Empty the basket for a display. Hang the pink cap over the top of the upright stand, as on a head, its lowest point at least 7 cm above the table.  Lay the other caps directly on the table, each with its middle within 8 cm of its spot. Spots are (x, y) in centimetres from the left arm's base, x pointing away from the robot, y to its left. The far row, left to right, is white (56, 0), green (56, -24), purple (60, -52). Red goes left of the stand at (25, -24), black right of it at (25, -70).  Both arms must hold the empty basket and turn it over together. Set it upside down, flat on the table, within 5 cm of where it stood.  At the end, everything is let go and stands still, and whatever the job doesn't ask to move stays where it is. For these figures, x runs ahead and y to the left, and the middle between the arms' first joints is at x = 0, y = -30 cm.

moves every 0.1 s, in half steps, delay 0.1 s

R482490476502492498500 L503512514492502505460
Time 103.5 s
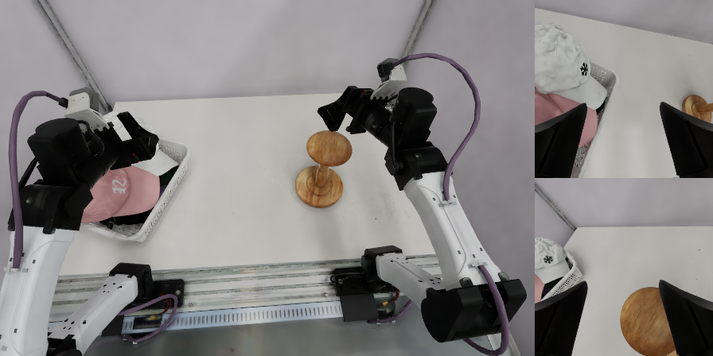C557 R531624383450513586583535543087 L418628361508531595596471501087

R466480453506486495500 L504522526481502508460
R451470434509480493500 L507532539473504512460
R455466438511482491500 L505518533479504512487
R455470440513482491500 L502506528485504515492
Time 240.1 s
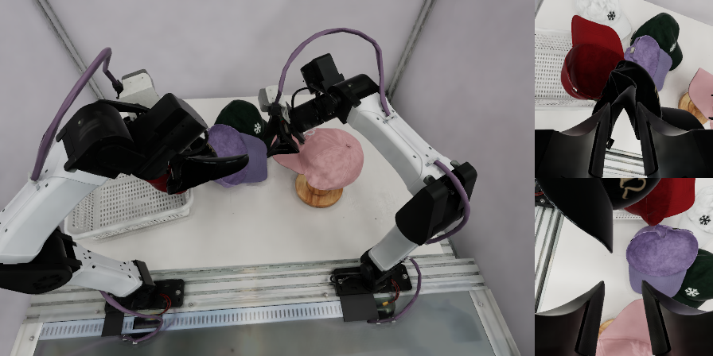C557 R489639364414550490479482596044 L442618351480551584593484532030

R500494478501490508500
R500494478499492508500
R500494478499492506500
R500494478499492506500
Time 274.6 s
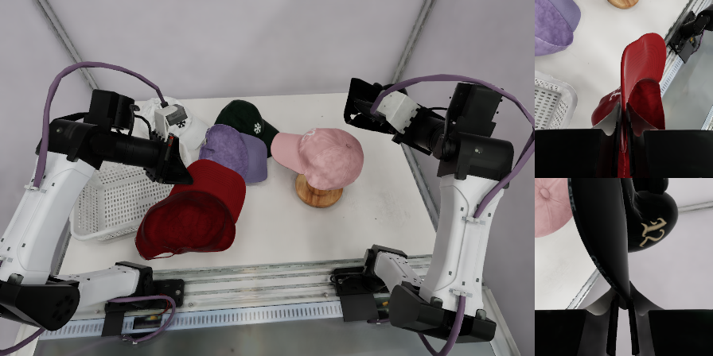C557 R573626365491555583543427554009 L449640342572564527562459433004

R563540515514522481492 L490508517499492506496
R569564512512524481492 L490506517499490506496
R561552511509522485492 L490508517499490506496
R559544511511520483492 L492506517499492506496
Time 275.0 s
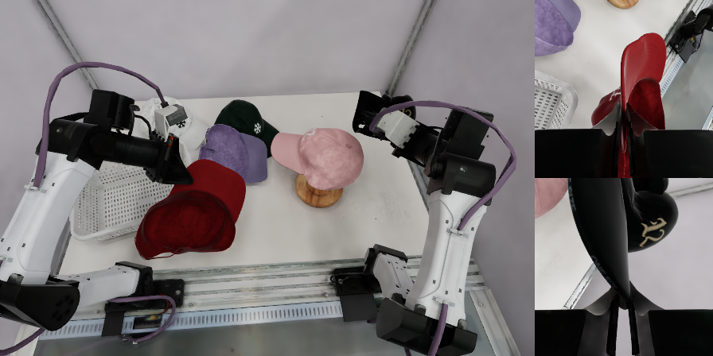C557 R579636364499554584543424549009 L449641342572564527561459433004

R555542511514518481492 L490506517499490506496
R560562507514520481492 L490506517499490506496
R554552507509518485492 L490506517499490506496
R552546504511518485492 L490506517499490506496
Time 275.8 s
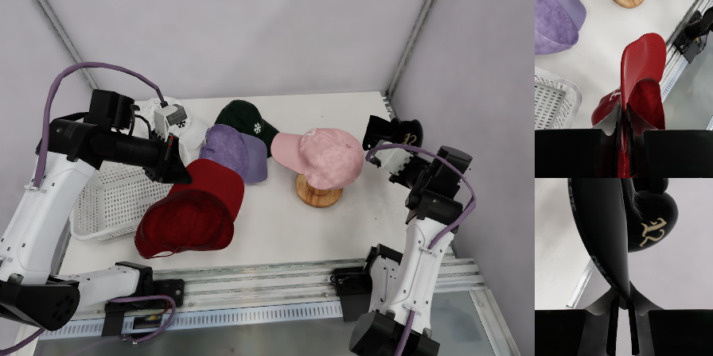C557 R588657362512549586541419541009 L448641343570565529564461433004

R544546500511516485492 L499502506
R547566494511516483492 L499502506
R543552494507516487492 L502502504
R538548497509514487492 L501502506
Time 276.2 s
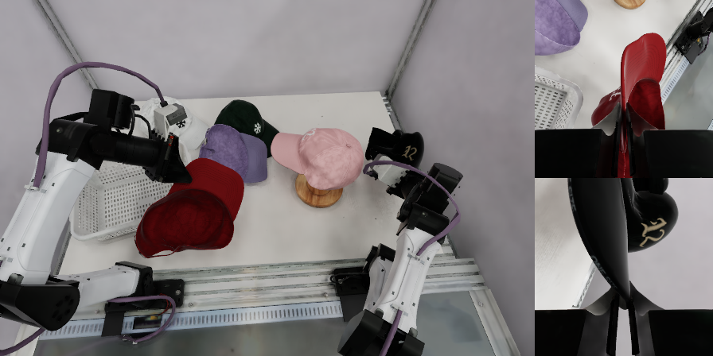C557 R592668360518548586541417538009 L448641343570565529564462433004

R532550501509510487492 L502502504
R530544501509510487492 L502502504
R526548500507510491492 L502502504
R522540504507508491492 L500502504
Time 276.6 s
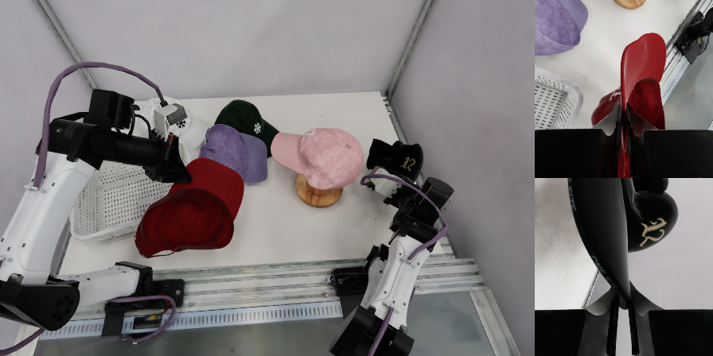C557 R594678359521547586540416536009 L448641344570565530564462433004

R524546496505508492514 L500502504
R525552484498508496513 L502502504
R528550476494508497525 L502502504
R524556472490508501514 L502502504
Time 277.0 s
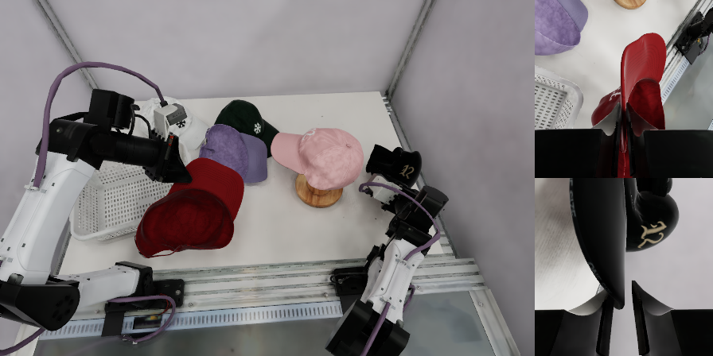C557 R596685358523547585540415536022 L448641344570565530564462433004

R514548479492504501510 L500502504
R508554481490502503509 L500502504
R506554482488502505509
R506556480488504505507
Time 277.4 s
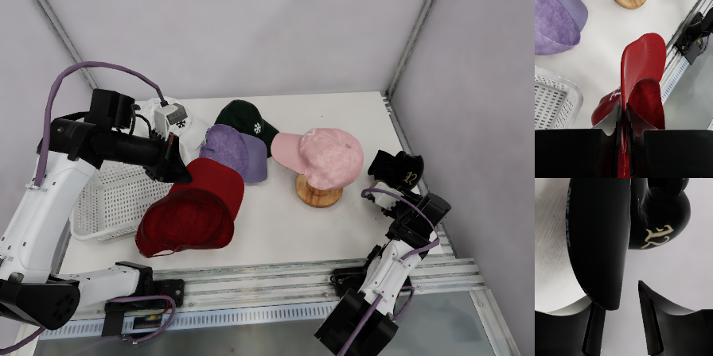C557 R598690355524549584541416537039 L448641344570565529564461434004

R508548483490504505500
R507542485490506503508
R509538485488506505508
R507540485488506505506
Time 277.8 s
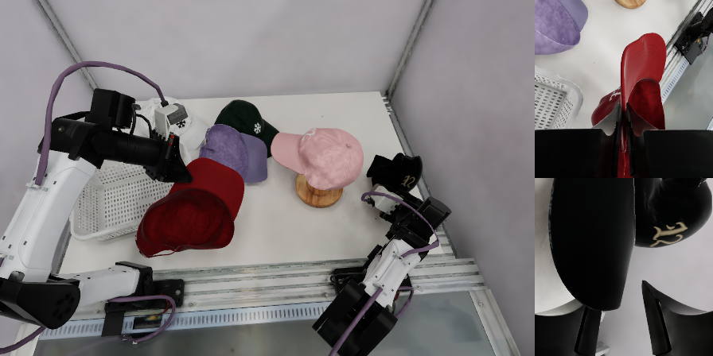C557 R598695354523552582543419540047 L448642344570566529564461434004

R510542483485506507500
R510538483488506505500
R510536483488506505500
R507532485488506503500
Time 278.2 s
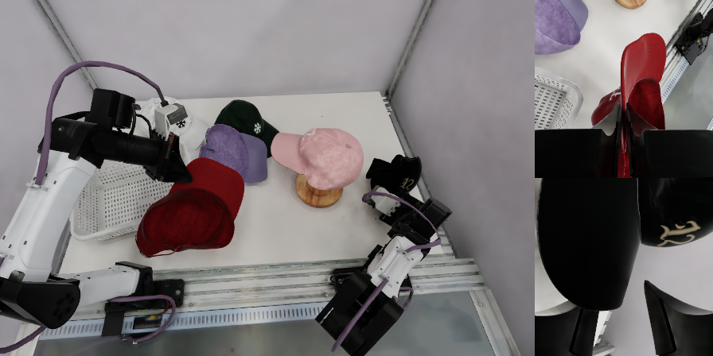C557 R598699352522558579546423544050 L448642344570566529565461435004

R507524489492504501500
R507520489494504501500
R507516489494506499500
R507516491494506499500
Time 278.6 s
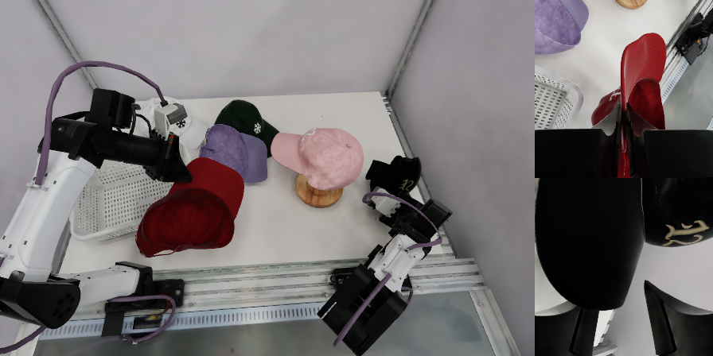C557 R599700352521559578546424545050 L448642344569566529565461435004

R505516492496504502500
R507516491496506502500
R505516490496506502500
R505516492496504500500
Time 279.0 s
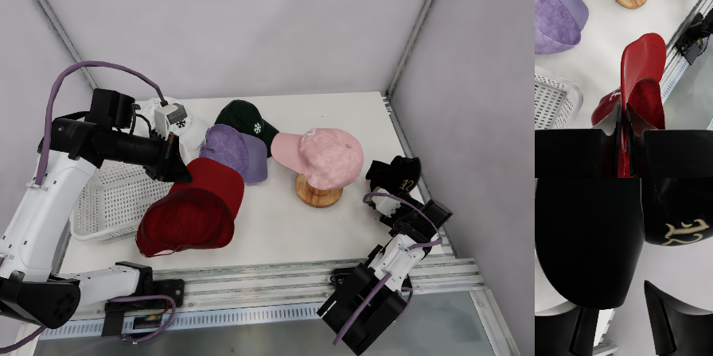C557 R599700352521559578546424545050 L448642344569566529565461435004

R505516492496504500500
R505516490494506499500
R505516490494506501500
R505518490494506501500
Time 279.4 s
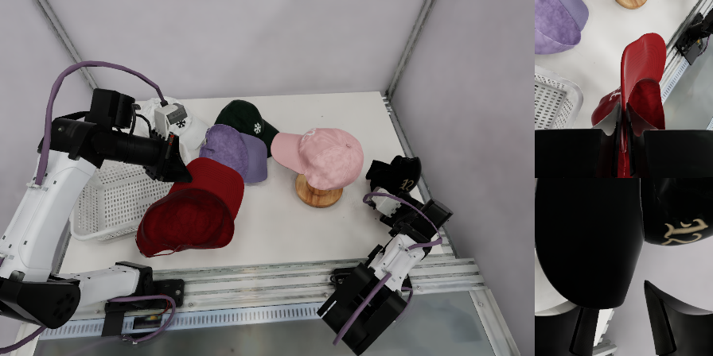C557 R599700352521559578546423545050 L448642344569566529565461435004

R505518488494506501500
R505518488494506501500
R505518490494506501500
R505518490494506501500
R505518488494506501500
R505516488494506501500
R505516490494506501500
R505516490494506501500
R505516490494506501500
R505516490494506501500
R505516490494506501500
R505516490494506501500
R505516488494506501500
R501514466488506503500
R497512442480506504500
R488486427475504506500
R478454426477500508500
R462418451483494515495
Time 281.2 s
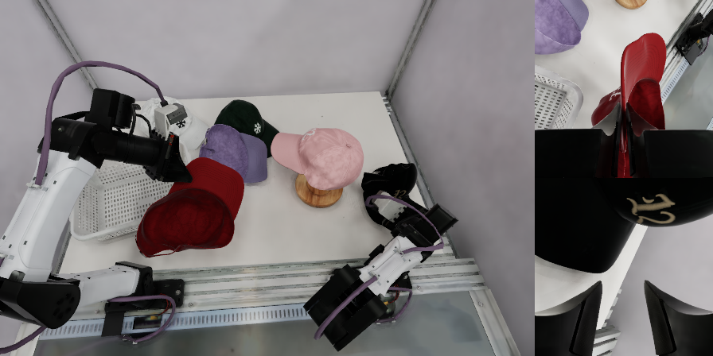C557 R601697346526562574546425546050 L448642344569566529565461435004

R449406468486490523495
R436400501491484535495
R430398522494480546500
R426406542493478556500
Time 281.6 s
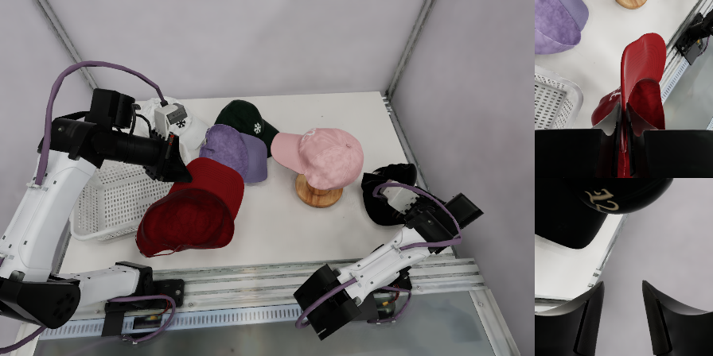C557 R598673344521563575546426549045 L448642344569566529565461435004

R423408550495480560500
R421406553493482562500
R421404553493484562500
R417404555489486563500
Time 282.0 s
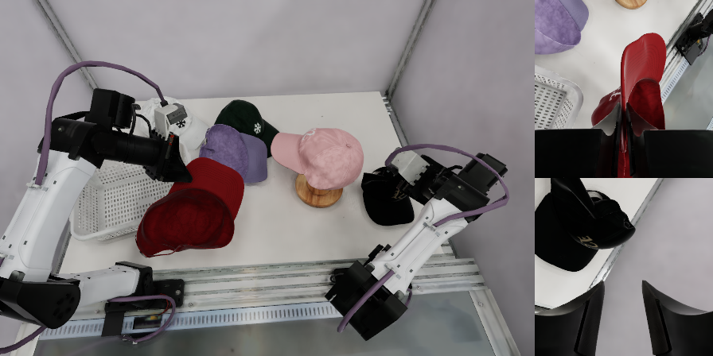C557 R590657354499564577552435555045 L448642344569566529565461435004

R413410555485486563500
R405414554478484564500
R399418554475484562500
R392428547469484562500
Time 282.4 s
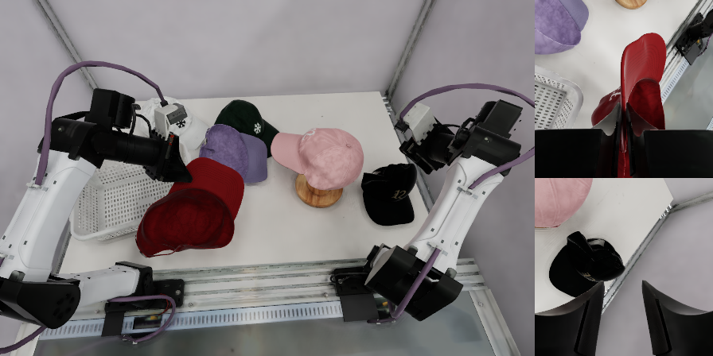C557 R579639366475562574558448563045 L448642344569566529565461435004

R384440542465484561500
R387458527463486555500
R394470517462486551500
R409484508462490543500
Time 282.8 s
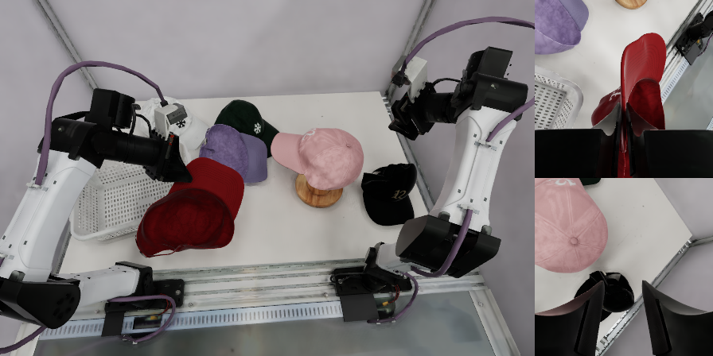C557 R563626378449560562559472575045 L448642344569566529565461435004

R409490504461488539500
R405496502461486537500
R414498499463488533500
R410502496461486533500
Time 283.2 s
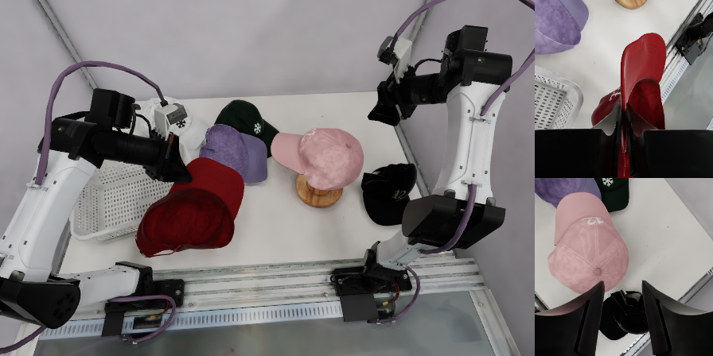C557 R550624381436558550555491583045 L448642344569566529565461435004

R408506492459486531500
R414506491462486527500
R411512484460486527500
R409514480458486524500
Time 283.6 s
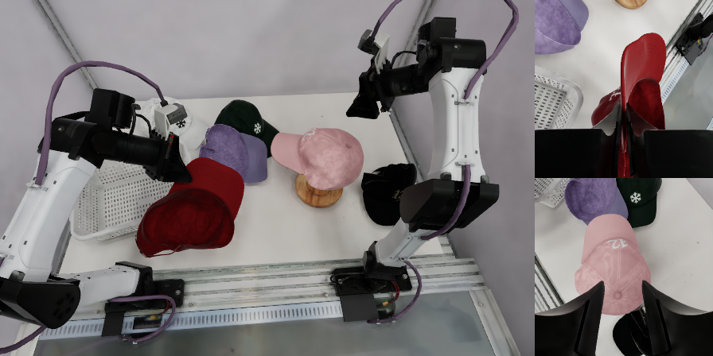C557 R539624383426556538549506587045 L448642344570566529565461435004

R417512479460488523500
R414516477458486521500
R416520475458486521500
R422518475460486519500
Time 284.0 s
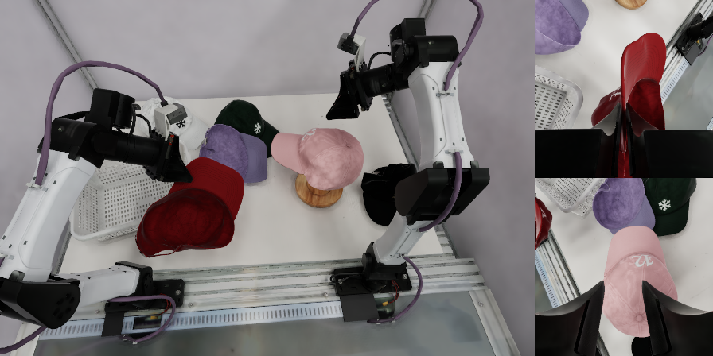C557 R527627381419554523541524588045 L448642344570566529565461435004

R420522471460484519500
R418528469458484517500
R426530470461486515500
R423534461457484512500
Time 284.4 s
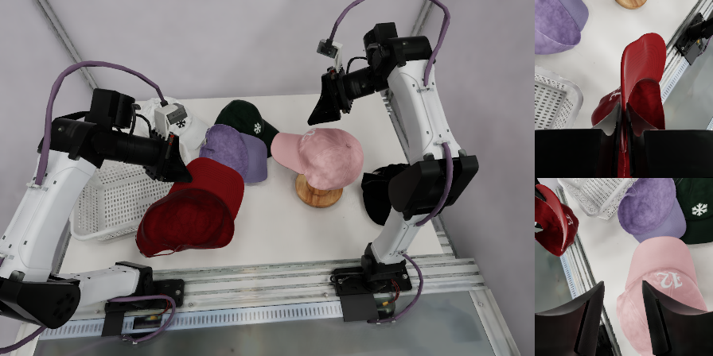C557 R515629378414550508531540586045 L448642344570566529565461435004

R423536459455484512500
R431534462457484510500
R428536456455484508500
R428536452453484506500
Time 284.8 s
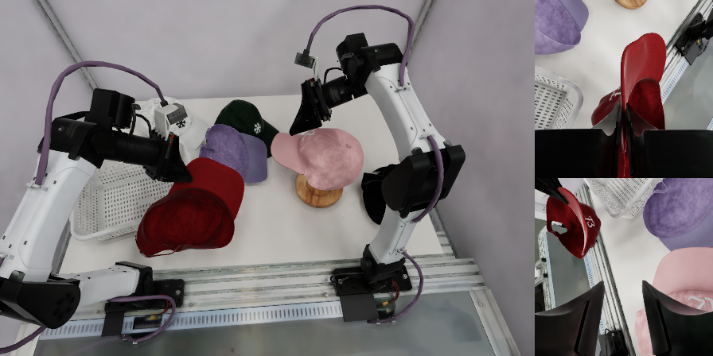C557 R503634372411545491520556580045 L448642344570566529565461435004

R436532450457486506500
R435530444455484504500
R440530447456484502500
R444528449458484502500
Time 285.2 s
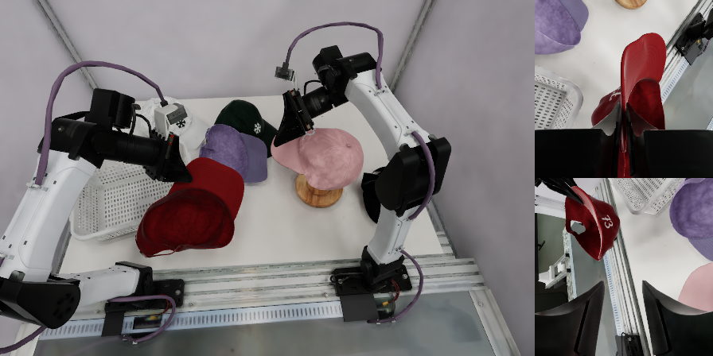C557 R493637365412541476513569571045 L448642344570566529565461435004

R461524461466488501500
R471522463468492499500
R477516466472494500500
R475516464472492498500
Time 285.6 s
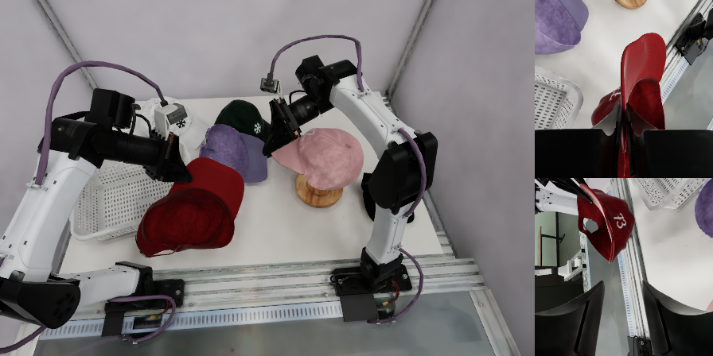C557 R488640361413538468509576564045 L448642344570566529565461435004

R475516466474492498500
R478514470476492498500
R482514474478494498500
R486516475478494498500
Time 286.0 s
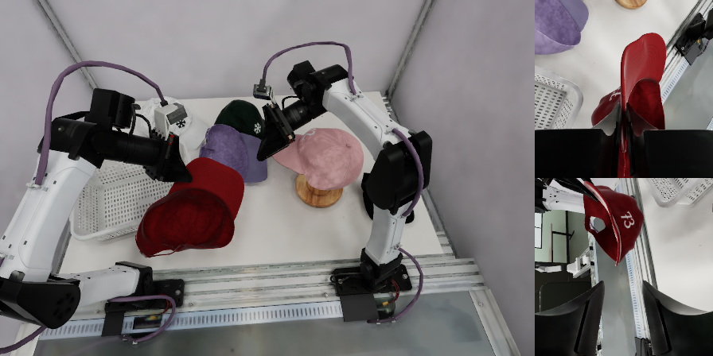C557 R485640357414535463507580560045 L448641344570566529565461435004

R486516475478494496500
R486516475478494496500
R488516479480496496500
R491514483482496496500
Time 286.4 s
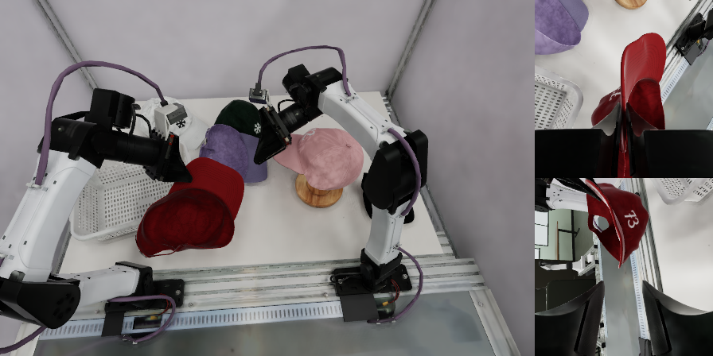C557 R483641355415534459506582556045 L448641344570566529565461435004

R495512486484498497500
R497510488486498499500
R497508488488498499500
R499508488488498497500
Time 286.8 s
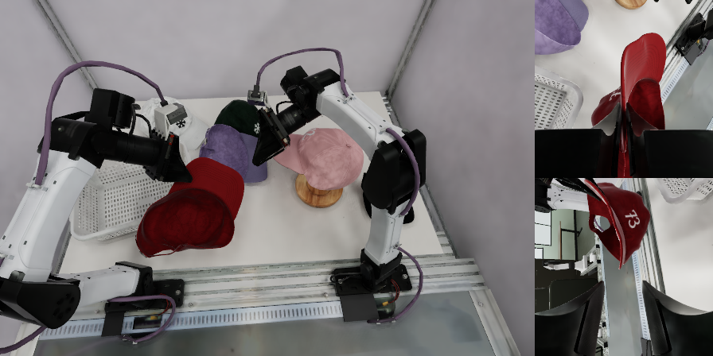C557 R483642355415533459506583555045 L448641344570566529565461435004

R499508488488498497500
R499508486488498497500
R499508486488498497500
R499508486488498497500
R499508486488498497500
R499508486488498497500
R499506488488498497500
